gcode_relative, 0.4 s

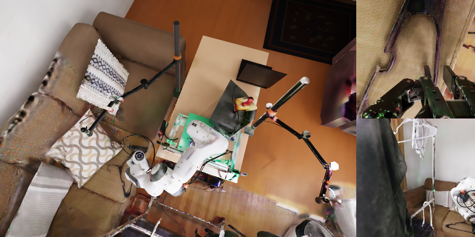R 222 -464 33, 2 -24 -97, -23 95 -24, 22. Camera 361 -39 1780, -33 -13 -93, -36 93 0

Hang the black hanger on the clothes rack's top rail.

G91 G1 X0.0 Y-1.6 Z-7.9 A0.0 B0.0 C0.0 S21.6
